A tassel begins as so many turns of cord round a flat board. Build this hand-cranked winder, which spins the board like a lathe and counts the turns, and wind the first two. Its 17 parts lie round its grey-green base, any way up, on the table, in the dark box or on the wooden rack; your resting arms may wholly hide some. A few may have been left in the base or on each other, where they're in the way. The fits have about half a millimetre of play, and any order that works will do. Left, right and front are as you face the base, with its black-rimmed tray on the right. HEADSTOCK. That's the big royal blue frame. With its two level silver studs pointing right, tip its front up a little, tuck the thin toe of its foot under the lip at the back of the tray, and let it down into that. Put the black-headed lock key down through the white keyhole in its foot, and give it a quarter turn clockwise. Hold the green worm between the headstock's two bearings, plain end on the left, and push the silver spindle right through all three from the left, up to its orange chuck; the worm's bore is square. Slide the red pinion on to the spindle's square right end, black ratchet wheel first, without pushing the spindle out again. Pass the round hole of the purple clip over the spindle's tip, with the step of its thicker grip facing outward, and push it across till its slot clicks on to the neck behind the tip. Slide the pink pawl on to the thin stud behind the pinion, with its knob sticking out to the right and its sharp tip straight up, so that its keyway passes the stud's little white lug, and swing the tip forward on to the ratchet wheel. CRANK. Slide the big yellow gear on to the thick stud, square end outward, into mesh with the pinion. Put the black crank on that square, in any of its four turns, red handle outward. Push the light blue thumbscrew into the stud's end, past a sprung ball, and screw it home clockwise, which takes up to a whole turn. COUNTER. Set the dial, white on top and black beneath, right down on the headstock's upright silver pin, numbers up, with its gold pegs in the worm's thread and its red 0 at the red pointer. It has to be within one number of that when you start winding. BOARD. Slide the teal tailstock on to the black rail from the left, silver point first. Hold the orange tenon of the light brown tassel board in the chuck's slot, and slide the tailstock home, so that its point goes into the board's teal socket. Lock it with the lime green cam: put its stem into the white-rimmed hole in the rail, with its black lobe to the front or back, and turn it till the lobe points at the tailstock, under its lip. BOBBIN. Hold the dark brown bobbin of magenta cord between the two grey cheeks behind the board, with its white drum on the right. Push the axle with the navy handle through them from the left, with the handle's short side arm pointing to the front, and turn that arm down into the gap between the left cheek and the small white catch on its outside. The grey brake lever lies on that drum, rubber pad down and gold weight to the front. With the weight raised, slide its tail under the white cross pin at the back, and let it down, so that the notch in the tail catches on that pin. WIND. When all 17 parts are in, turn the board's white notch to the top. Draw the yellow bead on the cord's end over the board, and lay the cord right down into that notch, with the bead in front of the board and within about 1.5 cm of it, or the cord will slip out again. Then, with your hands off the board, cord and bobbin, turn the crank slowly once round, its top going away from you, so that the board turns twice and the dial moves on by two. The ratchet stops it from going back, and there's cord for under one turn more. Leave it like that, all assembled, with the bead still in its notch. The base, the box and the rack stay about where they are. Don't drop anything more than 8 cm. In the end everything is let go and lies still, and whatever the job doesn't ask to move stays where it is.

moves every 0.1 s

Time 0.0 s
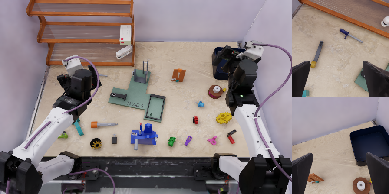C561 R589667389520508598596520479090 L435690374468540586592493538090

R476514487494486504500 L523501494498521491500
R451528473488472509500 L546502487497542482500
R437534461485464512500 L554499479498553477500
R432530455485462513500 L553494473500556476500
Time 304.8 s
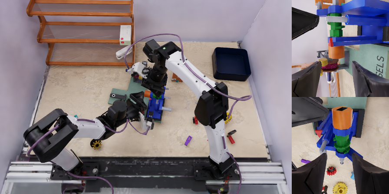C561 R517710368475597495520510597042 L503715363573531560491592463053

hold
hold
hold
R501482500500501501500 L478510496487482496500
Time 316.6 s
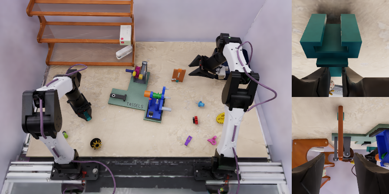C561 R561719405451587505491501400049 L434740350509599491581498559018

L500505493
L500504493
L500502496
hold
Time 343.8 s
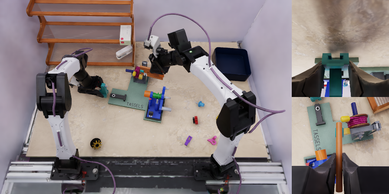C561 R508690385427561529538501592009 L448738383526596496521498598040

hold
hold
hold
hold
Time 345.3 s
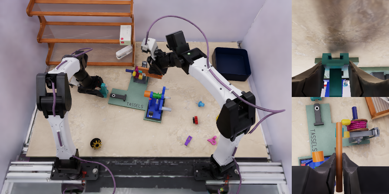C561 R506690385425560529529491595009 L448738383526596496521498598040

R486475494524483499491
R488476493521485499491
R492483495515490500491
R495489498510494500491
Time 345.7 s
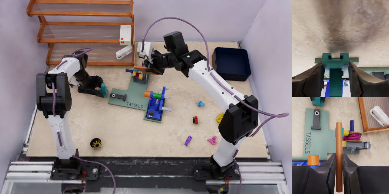C561 R502685383422556528516474595009 L448738383526596496521498598040

R498494500506497500491
R500495501503499500491
R495488500512494499491
R491481498521489499491
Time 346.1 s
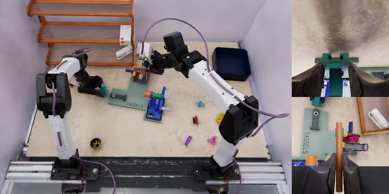C561 R502684383421555528512469594009 L448738383526596496521498598040

R487476495526485498491
R486473493527484498491
R486472494527485499491
R487476494526485498491
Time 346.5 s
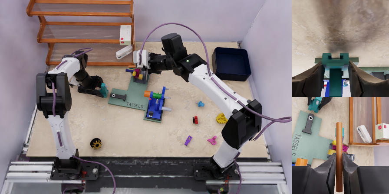C561 R497678380418549528498448585009 L448738383526596496521498598040

R488480492523487499491
R488481491520488499491
R492486494514492500491
R495490497509495500491
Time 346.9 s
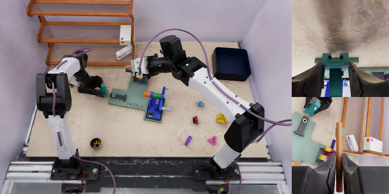C561 R494674377415546526488434575009 L448738383526596496521498598040

R498494500505498500491
R500497501
R497510505505500502491
R494523509508500505491
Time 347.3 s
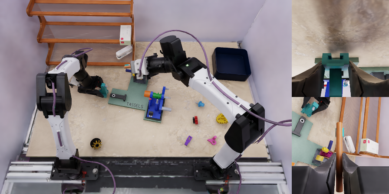C561 R494675378415544527487432572009 L448738383526596496521498598040

R496549505504500502491
R499564502499500499491
R499542502
R497519504
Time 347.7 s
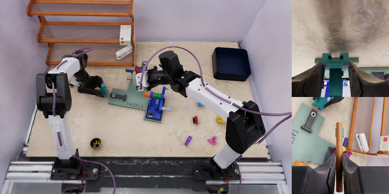C561 R495692376415547526486434573009 L448738383526596496521498598040

R495502507503500502491
R495501507
R490508505493510505491
R485515504485519508491
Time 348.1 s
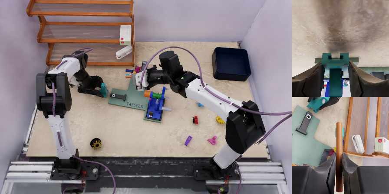C561 R493690377414543528489432572009 L448738383526596496521498598040

R480522500479524509491
R480527500476527509491
R481529499478524507491
R481531497480521505491
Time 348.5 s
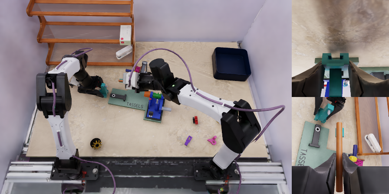C561 R485696373416542534507446584009 L448738383526596496521498598040

R488524500486516503491
R495518504490512501491
R502512509494510500491
R504509510497508500491
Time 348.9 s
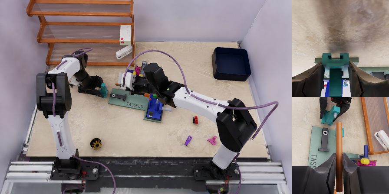C561 R482699371417543536514454588009 L448738383526596496521498598040

R504520510498507499491
R504533509498506499491
R505533508498505499491
R504525506498504499491
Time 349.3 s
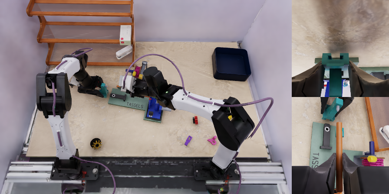C561 R483706371419545537515455588009 L448738383526596496521498598040

R502508508500503500491
R501498509501503501491
R502499508501503501491
R502500507500503500491
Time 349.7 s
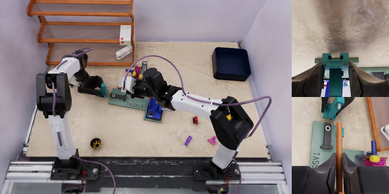C561 R483707371419545537516455588009 L448738383526596496521498598040

R501500506
R501501504
R500501503
R500499503
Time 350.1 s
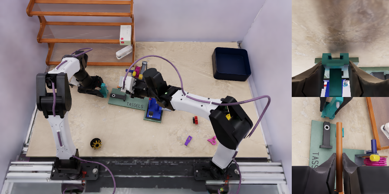C561 R483708372420545539517455588009 L448738383526596496521498598040

R499498502
R499497502
R499496501
R500497501
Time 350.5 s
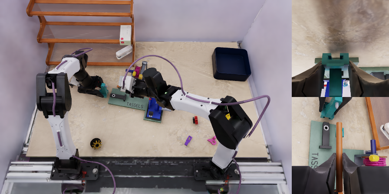C561 R483707372420545539517455588009 L448738383526596496521498598040

R500498500
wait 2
L503500499
L505500498499499499490
L505500498
L506500497
L508500496
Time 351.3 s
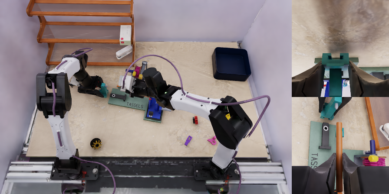C561 R483707372420545539517455588009 L448738383526596496520498598040

L508500496
L508500496
L507500496
L505500496
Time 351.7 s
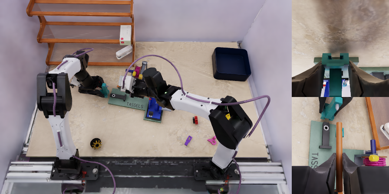C561 R483708372420545539517455588009 L449738383526596496520499598040

L504500496
L503499498
L502497500
L501496501
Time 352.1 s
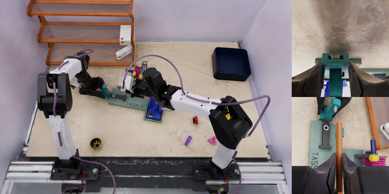C561 R483708372420545539517455588009 L450739382527596495519500598040

L501496501
L501496501
L500496501
L500497501
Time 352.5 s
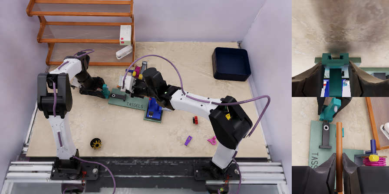C561 R483708372420545539517455588009 L450739382527596495519499598040

L500498501
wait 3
L501500500
L503500500
L505500499
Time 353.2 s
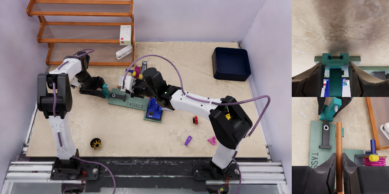C561 R483708372420545539517455588009 L451738382527596496520499598040

L505500499
L505500499
L505500499500500500490
L503500499
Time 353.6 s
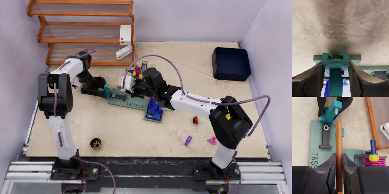C561 R483708372420545539517455588009 L452738382527596495520499598040

L502500499
hold
hold
hold
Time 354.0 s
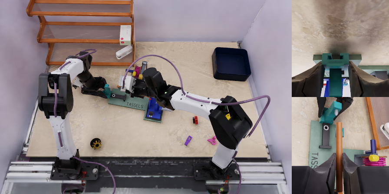C561 R483708372420545539517455588009 L453738382527596495520499598040

L503499500
L506499500
L506499500
L508499499
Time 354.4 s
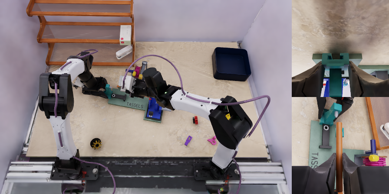C561 R483708372420545539517455588009 L454738382527596495520499598040

L508499498
L507499498
L505499499
L502499500
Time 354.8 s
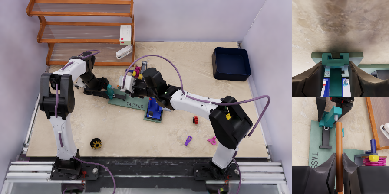C561 R483708372420545539517455588009 L456738381527596495520499598040

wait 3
R501502501501500501491
R502505502502500501491
R503509502
R504513502
R505517500
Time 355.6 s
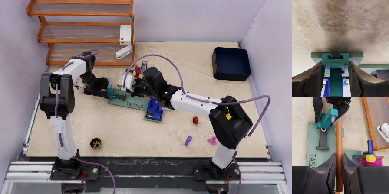C561 R483707373419543540519454587009 L456738381527596495520499598040

R506520498
R505521497
R505523496500499498491
R505524495499499497491
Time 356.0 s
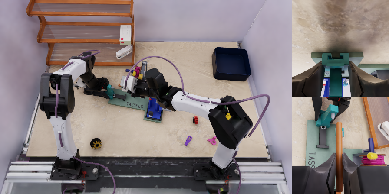C561 R484709374419543541519454587009 L456738381527596495520499598040

R505523496499499497491
R504521496499499497491
R504520497
R504519497
R504519497
R503519497
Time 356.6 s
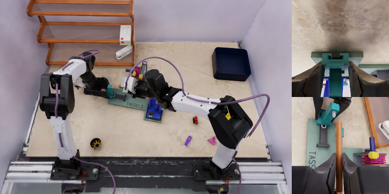C561 R485709373419543541519454587009 L456738381527596495520499598040

R503519497
R503518497
R502514498
R500509499
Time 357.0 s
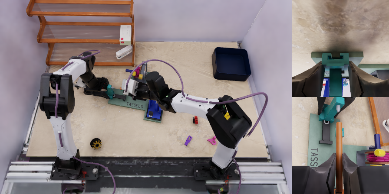C561 R486714372420545540518454587009 L456738381527596495520499598040

R500504500
hold
hold
hold
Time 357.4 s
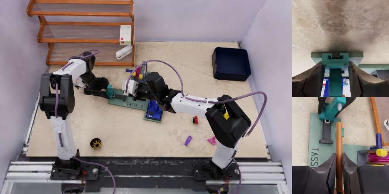C561 R486714373420545540517454587009 L456738381527596495520499598040

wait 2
R501499499500499501491
R502498499
R504499498
R505498498
R506497497
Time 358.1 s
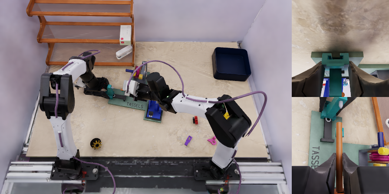C561 R486715372420545539517455588009 L456738381527596495520499598040

R506495498
R506494498
R506494498
R506494499
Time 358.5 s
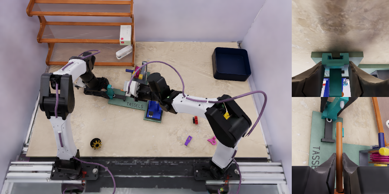C561 R487716372419544538516455588009 L456738381527596495520499598040

R506494499
R506494499
R506494499
R505494499
R505496500
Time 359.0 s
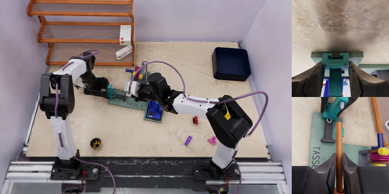C561 R487715372418544538516454587009 L456738381527596495520499598040

R505497500
R504499501
R502502500
R499502500
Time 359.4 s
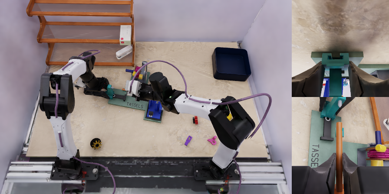C561 R488713372419544539517454587009 L456738381527596495520499598040

R498502500
R498502500
R498502500
R498502500
R498502500
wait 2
R500501502
R500501502 L504500500
R500501501 L507500500
L510500499
L513500499
L513500499
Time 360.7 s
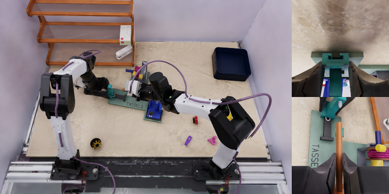C561 R488713372419544539517454587009 L456738381526596495519500598040

L516500498
L517500497
L518500497
L518500497
L518500497
L518500497
L518500497
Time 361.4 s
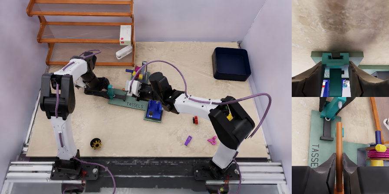C561 R488714372419544539517454587009 L456738381525597495519500598040

L517500497
L517500497
L517500497500501497490
L517500497500501497490
L517500497500501497490
L517500497500501497490
L517500497500501497490
L517500497500501497490
L517500497500501497490
L513500497
L510501498500500498490
L508501499
L505501499
L502501500500500499490
L499501500
hold
L499501500500500500519
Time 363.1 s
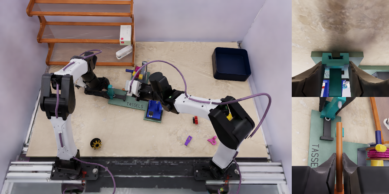C561 R488714372419544539517454587009 L456738381524597495519500598040

L499501500500500500519
L499501500500500500518
L496505500
L493511498499500504500
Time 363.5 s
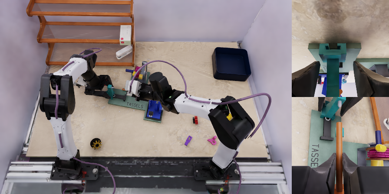C561 R488714372419544539517454587009 L458735382527596497519498598058

L492513498499500504500
L492512498499500504500
L492512498499500504500
L493512498499500503500
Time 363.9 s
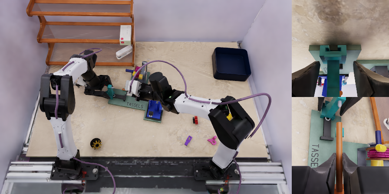C561 R488714372419544539517454587009 L457736382525597497519498598058

L495510498
L497508499
L499505499
L500504499
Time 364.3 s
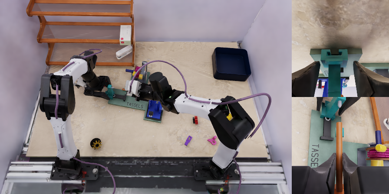C561 R488714372419544539517454587009 L457737381524597497519498598058

L500504499
L500503499
L500503499
hold
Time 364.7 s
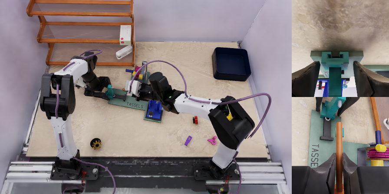C561 R488714372419544539517454587009 L457738381524597496519500598058

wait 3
L495499500
L489499500499502500500
L485499501
L482499502
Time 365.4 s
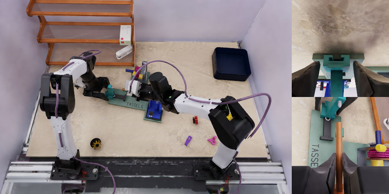C561 R488714372419544539517454587009 L455739381524597495521500598058

L483496504
L489494505
L491493505
L491494504
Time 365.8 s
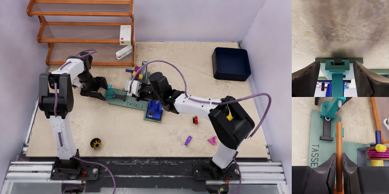C561 R488714372419544539517454587009 L451739381524597494521501598058

L489495505501500500500
L487495506
L490495506
L494495505
